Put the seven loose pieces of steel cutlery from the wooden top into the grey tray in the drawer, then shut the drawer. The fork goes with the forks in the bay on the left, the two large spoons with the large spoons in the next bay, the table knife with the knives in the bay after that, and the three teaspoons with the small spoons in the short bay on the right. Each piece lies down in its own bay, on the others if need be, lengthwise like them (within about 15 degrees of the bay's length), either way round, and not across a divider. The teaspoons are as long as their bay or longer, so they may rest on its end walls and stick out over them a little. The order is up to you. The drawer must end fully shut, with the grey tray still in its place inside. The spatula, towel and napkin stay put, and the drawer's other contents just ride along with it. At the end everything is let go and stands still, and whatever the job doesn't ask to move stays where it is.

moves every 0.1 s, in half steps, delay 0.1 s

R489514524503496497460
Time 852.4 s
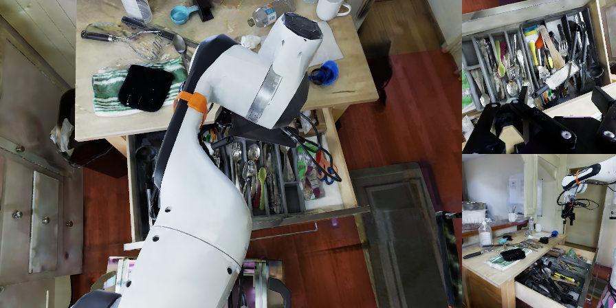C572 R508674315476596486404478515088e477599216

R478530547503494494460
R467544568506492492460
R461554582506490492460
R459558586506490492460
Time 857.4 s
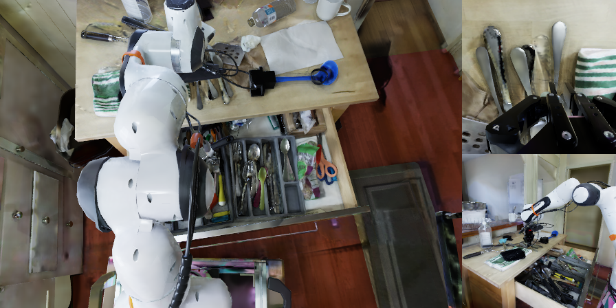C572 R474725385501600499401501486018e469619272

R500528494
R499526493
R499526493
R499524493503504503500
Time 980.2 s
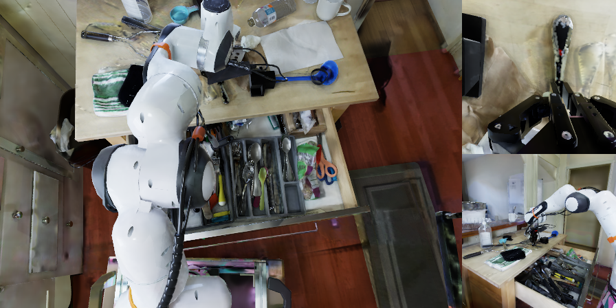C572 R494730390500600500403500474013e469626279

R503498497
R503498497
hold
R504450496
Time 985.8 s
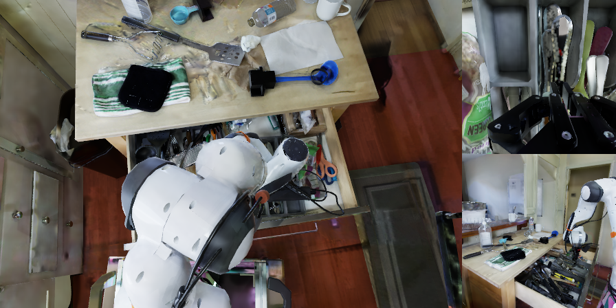C572 R542767306498600498400498494013e486613261

R511522503504498496490
R511518503504498496490
R511514503506498495490
R510508502507498496490
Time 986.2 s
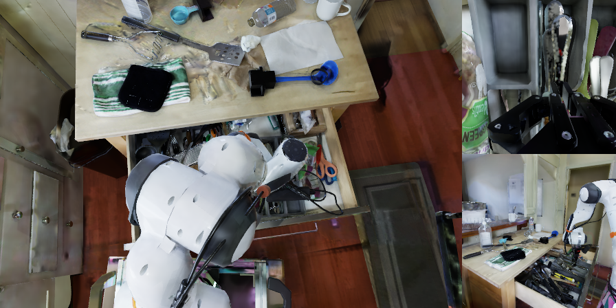C572 R542769306498600497400498494013e487614263

R510504502507498496490
R510502502507500496490
R510502502507500496490
R506502500
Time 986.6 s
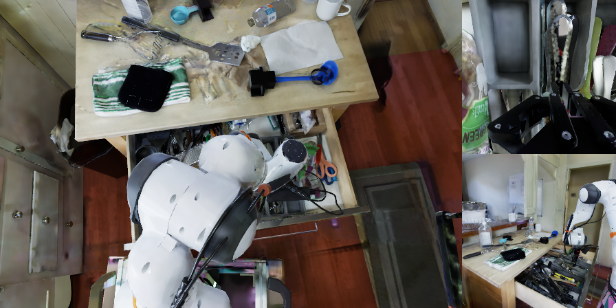C572 R543770307499600499400499494013e487615264

R502502496
R497502494
R495502494
R495500494
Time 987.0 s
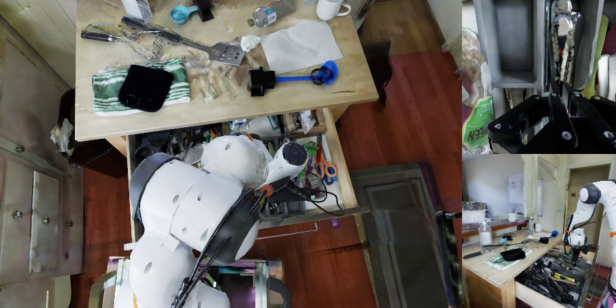C572 R544770307500600501400500494013e488615264

R496500496
R496500496
R497498500
R499496501
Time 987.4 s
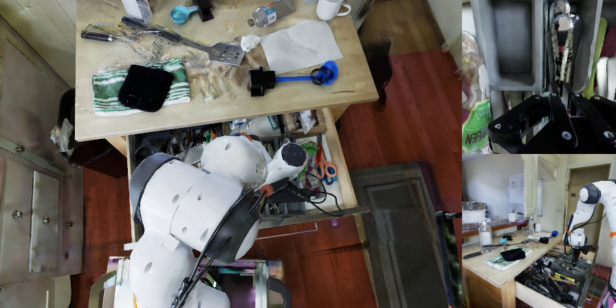C572 R544771306500600500400500494013e488615264

R500496503
R500496503
R500496503
R500496503
R500496503
R500496503
R500496503
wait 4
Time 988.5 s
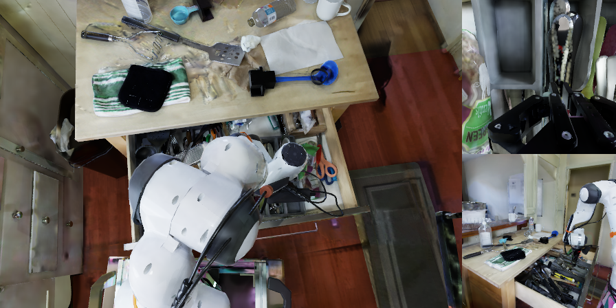C572 R544770307500600501400500494013e488615263

hold
R499500499499500501514
R499500499499500501510
R499500499499500501510
R499500499499500501509
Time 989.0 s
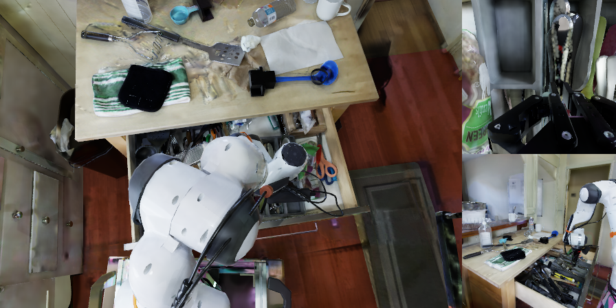C572 R544770307500600501400500494019e488615263

hold
hold
hold
hold
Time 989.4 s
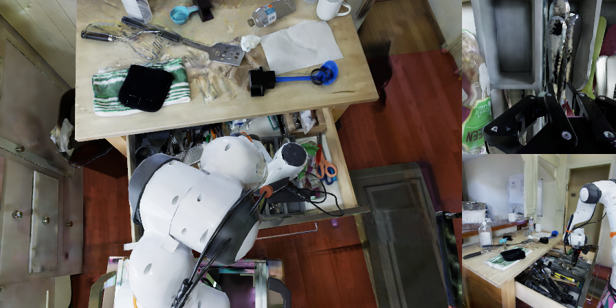C572 R543770307500600501400500494023e488615263

hold
hold
hold
R501454501
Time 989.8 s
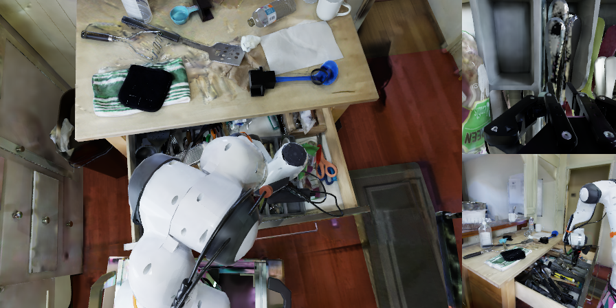C572 R543770306500600500400500494023e488614263

R501408501
R500366503
R493340501507500502500
R490336483511500503500
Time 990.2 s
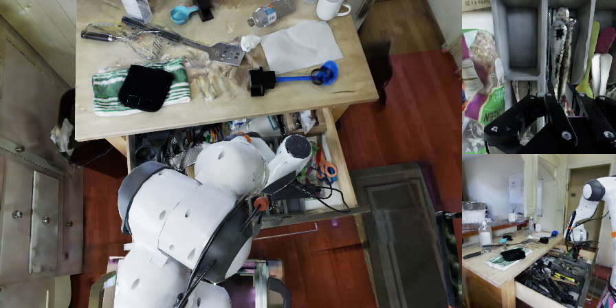C572 R546759307501600498400501493023e485610255

R488340465514498504500
R493360433515498505500
R499378409518496505500
R503414400518496505500
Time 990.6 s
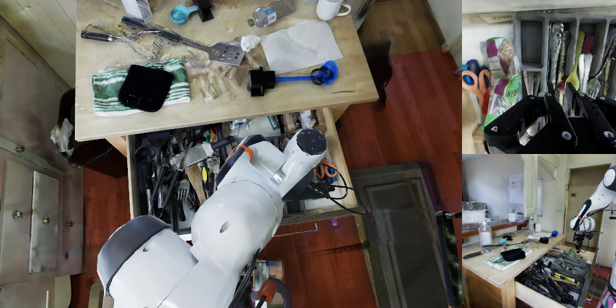C572 R548737302501600501400501491023e485601231

R506442400517498504500
R506464405515496502500
R500478438513494502500
R506488438511494501500
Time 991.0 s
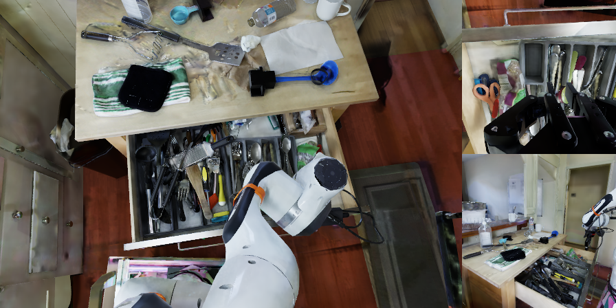C572 R551728286499600507400500492023e484600208

R513492434510492499500
R519496420510492499500
R516494437510494499500
R516494434510494499500
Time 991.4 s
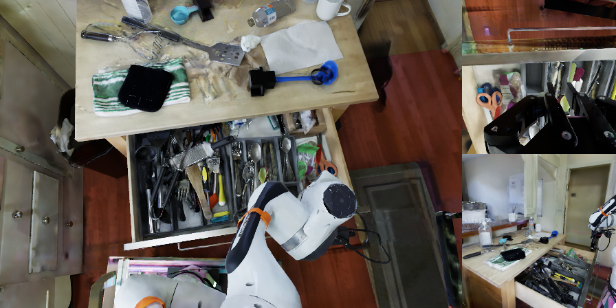C572 R553728276498600510400499490023e482602198

R519492432510494499500
R524494419510492499500
R520494439510494499500
R520508439509494498500
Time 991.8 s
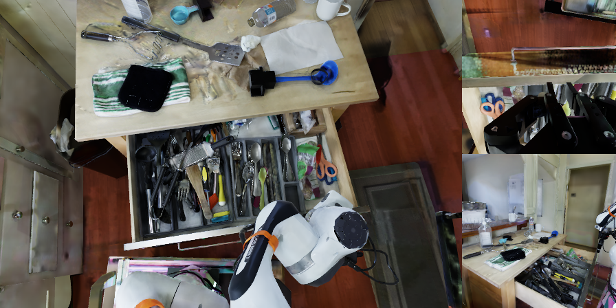C572 R556728264497599512401498489023e480603191

R518522440509494498500
R523536430507492496500
R522558444507494496500
R523574463507496493500
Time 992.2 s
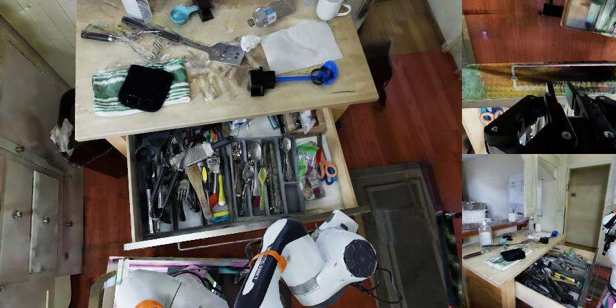C572 R557731254495599515401496488023e479605187

R522590480503496492500
R522572491500498492500
R524576497498498491500
R528580499498498491500
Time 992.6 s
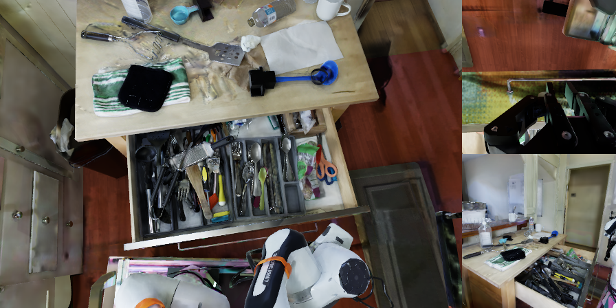C572 R557743251494598519401496487023e485604190

R530586497498498491500
R532570490495498488500
R537558488492500485500
R542546489494500484500
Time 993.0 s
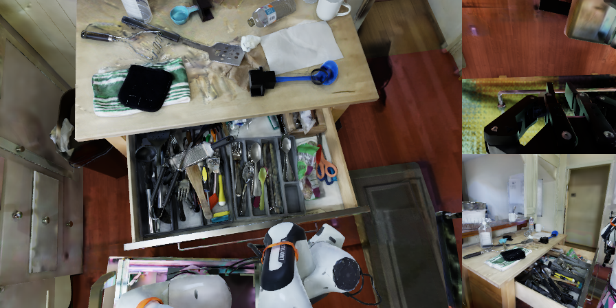C572 R555755252491598519401494486023e496604201

R541538492498500486500
R543528496501500486500
R545520499501500486500
R545514505504502486500
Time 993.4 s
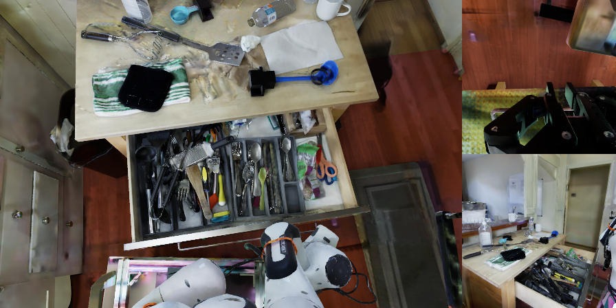C572 R554763250492598516401494485023e503606206

R546510509504502486500
R548506511505502487500
R549504509505504487500
R550504511506504486500
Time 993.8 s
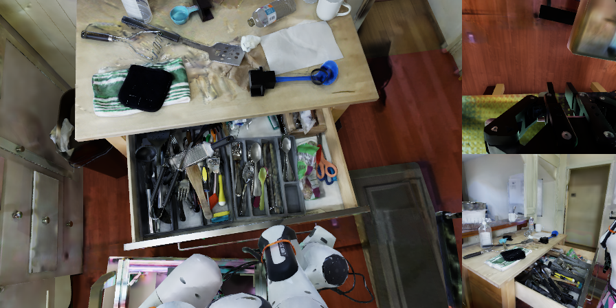C572 R554767249491598515401494485023e507608206

R550498511505504485500
R550494511505502485500
R550488511505502485500
R552484510504502486500
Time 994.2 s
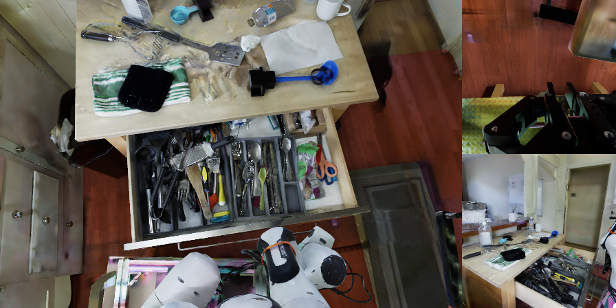C572 R554769249491598516401494485023e510609205

R552484510504504486500
R552482510504504486500
R542486508503502489500
R528490504502502493500
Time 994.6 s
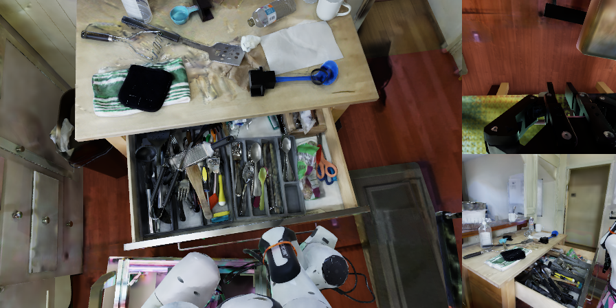C572 R558768250496598517401498486023e510609205

R513494502
R504498502
hold
hold
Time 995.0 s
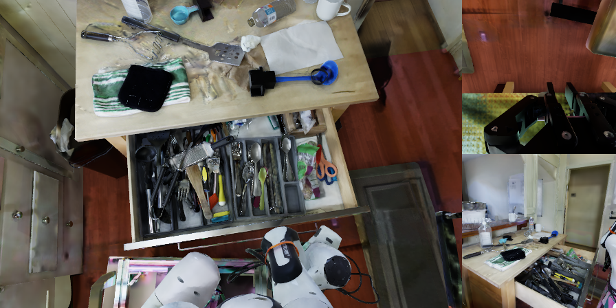C572 R560767251497598517401500486023e510609206

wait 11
R495500510
R493500522
R493500534
R495500539
R496500544
R501498545
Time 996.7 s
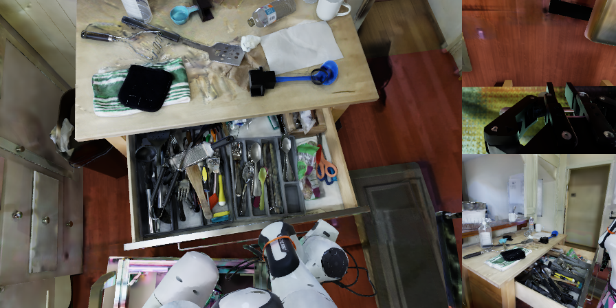C572 R558767255496598517401499486023e511610208

R500498559
R496496579
R494496603509498498500
R490494623514498498500
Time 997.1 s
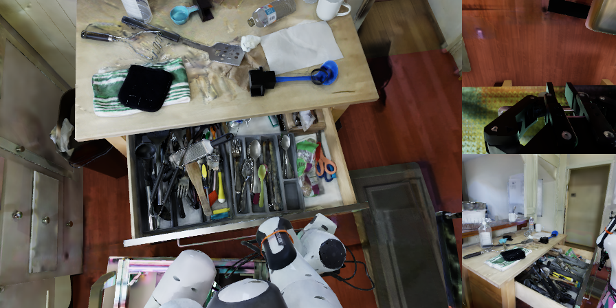C572 R557768261496599516401499486023e512610211

R492494610516500499500
R492496616517500501500
R493496620520500501500
R491496624521500502500
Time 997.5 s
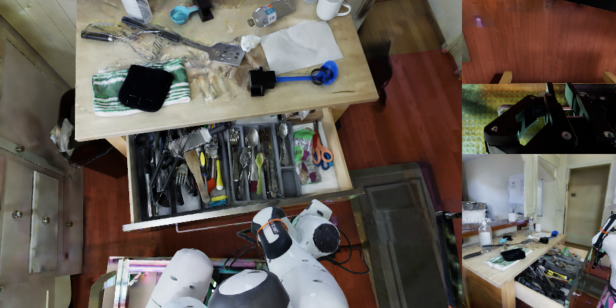C572 R556767272497598520401500486023e514611214

R489496631521500502500
R489496637522500504500
R489494640524500503500
R489494642524500503500
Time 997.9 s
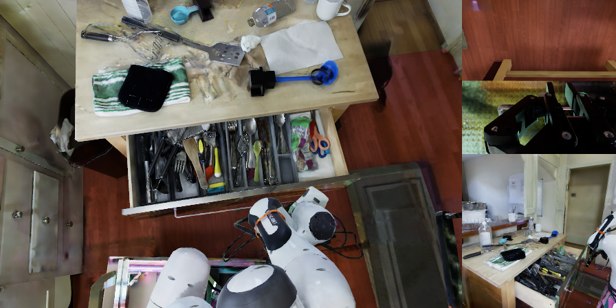C572 R553767287496596527401500486023e519614216

R489494642525500504500
R489494642524500503500
R489492640522500504500
R489492640522502504500
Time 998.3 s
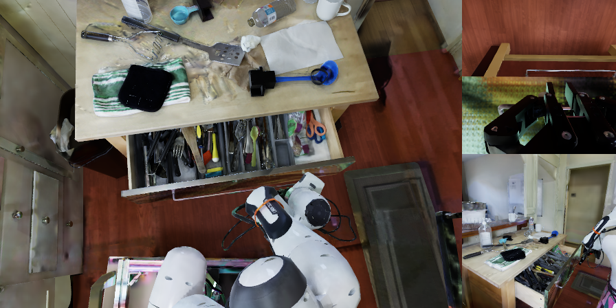C572 R551767300495594535401500486023e524618219

R491492638522502504500
R489492637523500501500
R489492637523500501500
R489492637523500501500
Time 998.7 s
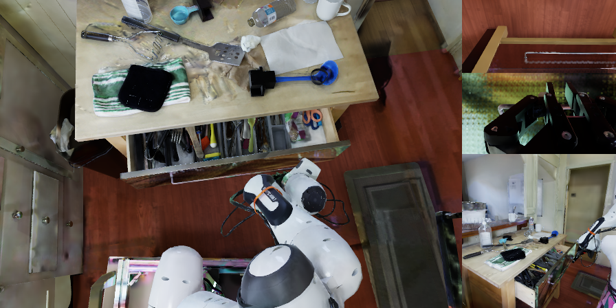C572 R549767315493591542401499486023e529623224

R489492637517502501500
R489492637513502502500
R491490638508500500500
R493488638507500499500
